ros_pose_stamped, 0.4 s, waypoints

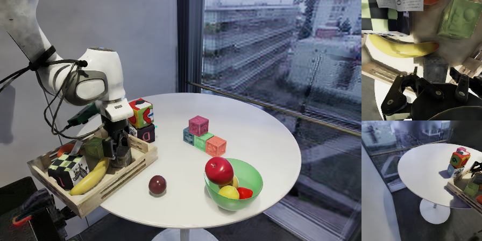R 436 65 38, -1 0 -100, 79 61 -1, 85. Camera 190 -490 483, 60 64 -48, 72 -69 0
pose: {position: {x: 0.4360, y: 0.0650, z: 0.0378}, orientation: {x: -0.440, y: -0.898, z: 0.003, w: 0.002}}
gripper: {position: 0.0850}

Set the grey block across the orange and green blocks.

pose: {position: {x: 0.4360, y: 0.0651, z: 0.0378}, orientation: {x: -0.440, y: -0.898, z: 0.003, w: 0.003}}
gripper: {position: 0.0315}
